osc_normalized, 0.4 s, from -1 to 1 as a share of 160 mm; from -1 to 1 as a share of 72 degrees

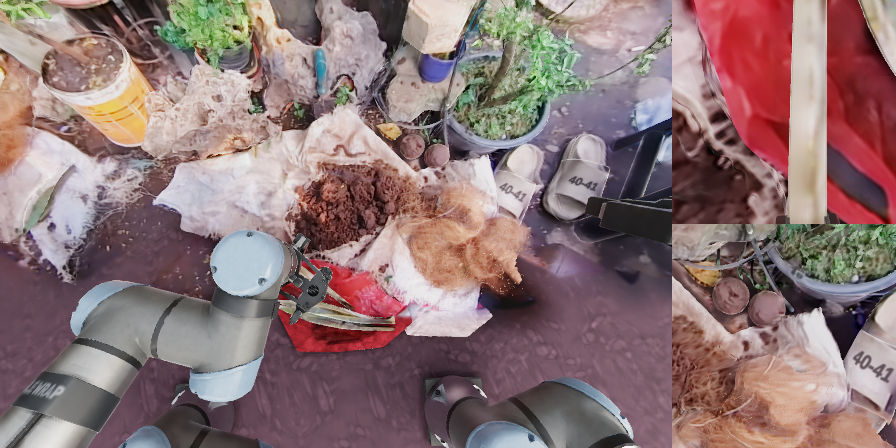R 370 -366 434, 50 0 -86, -2 -100 -1, 88. L 342 79 123, 10 -1 -100, -80 59 -9, 18. Camera 273 -17 735, 25 -1 -97, -2 -100 0

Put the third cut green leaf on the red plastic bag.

[0.000, 0.000, 0.000, 0.000, 0.000, 0.000, -1.00, -0.341, -0.242, -0.167, 0.011, 0.021, 0.206, 0.62]
